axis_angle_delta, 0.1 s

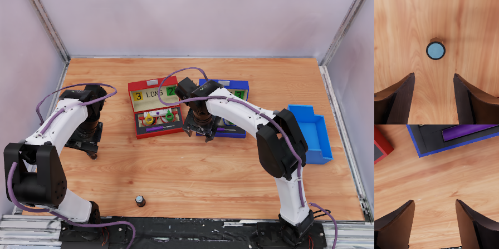R 307 -22 84, 24 -3 -97, -34 -94 -6, 55. L 252 333 102, 0 43 -90, 100 1 0, 50. Camera -184 -10 942, 53 3 -85, 3 -100 -2

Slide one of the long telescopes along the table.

right position: -4.1 2.6 1.3; rotation: 0.69 0.67 -0.27 7.7; gripper: 5.6
left position: 0.0 0.0 0.0
